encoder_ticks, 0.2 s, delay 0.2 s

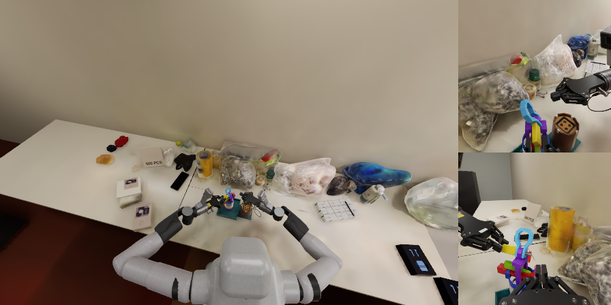R joints 29 51 -51 -99 52 -4 19, 491 -24 235, 53 84 -8, 85 -53 0, 0. L joints -49 71 72 -115 -68 9 -8, 461 93 231, 57 -73 -37, -79 -62 2, 18. Camera -42 72 1269, 65 -1 -76, 0 -100 2
2381,2627,1467,920,2643,2002,2259,0,1486,2850,2864,734,1279,2145,1957,18

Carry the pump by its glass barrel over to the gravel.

2381,2627,1467,920,2643,2002,2259,0,1491,2894,2861,710,1269,2132,1943,18
